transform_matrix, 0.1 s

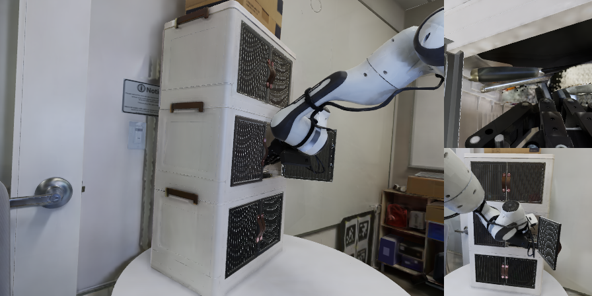R 881 -132 352, 75 0 -66, 8 99 8, 8. Camera 154 571 440, 82 -57 -2, -57 -82 6
matrix: -0.655 0.076 0.752 0.881 0.113 0.994 -0.001 -0.132 -0.747 0.084 -0.660 0.352; gripper: 0.008

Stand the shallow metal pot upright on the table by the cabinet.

matrix: -0.648 0.089 0.757 0.870 0.135 0.991 -0.001 -0.128 -0.750 0.101 -0.654 0.362; gripper: 0.000
